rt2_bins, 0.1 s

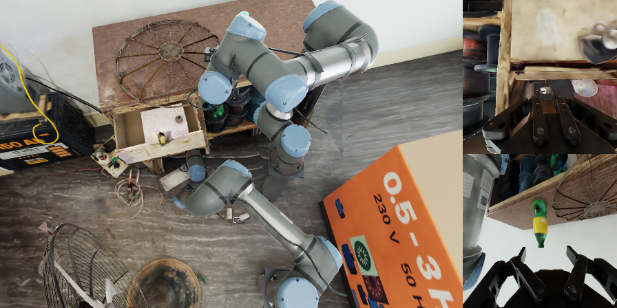R 263 -432 851, -7 -86 -50, 100 -8 0, 88. L 509 -459 222, 33 -90 -29, 94 34 0, 27. Camera 213 202 1499, 3 -39 -92, -100 -9 0

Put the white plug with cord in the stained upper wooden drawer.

0 128 128 128 128 128 128 1 121 149 131 128 128 128 254
